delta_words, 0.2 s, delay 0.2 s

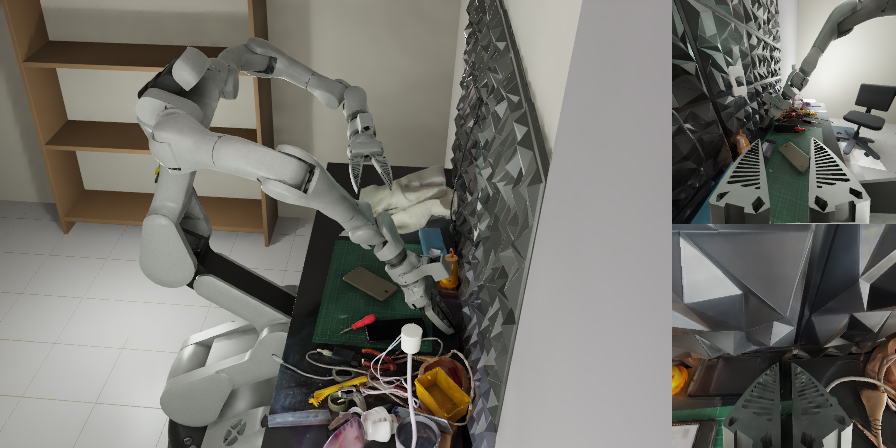R 288 1225 1329, 57 81 -11, -19 0 -98, 17. L 106 1026 1685, 14 35 -93, -99 0 -16, 85. Camera 1244, 0 56 83, 100 0 0

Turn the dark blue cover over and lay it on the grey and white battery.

R left 1 down 4 away 3 tipaway 0 close 2 L right 0 open 1
